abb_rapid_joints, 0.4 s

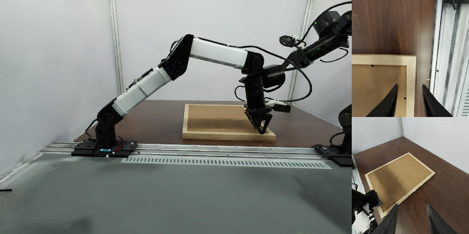R joints 13 53 55 -45 -30 -24, 239 -257 253, 51 63 -58, 77 -63 -1, 54. L joints -79 144 132 -64 3 11, 98 -138 48, -1 -25 -97, -100 0 1, 47. Camera -560 130 303, 95 6 -31, 6 -100 0
T_ROB_R: MoveAbsJ [13.5,52.8,55.3,-45.0,-29.9,-23.8], vmax, fine, tool0;
T_ROB_R: g_MoveTo 53.9;
T_ROB_L: MoveAbsJ [-79.0,144.0,132.1,-63.5,3.0,11.0], vmax, fine, tool0;
T_ROB_L: g_MoveTo 46.7;

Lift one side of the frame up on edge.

T_ROB_R: g_MoveTo 54.4;
T_ROB_L: MoveAbsJ [-79.1,143.6,126.8,-58.8,2.9,10.9], vmax, fine, tool0;
T_ROB_L: g_MoveTo 47.1;
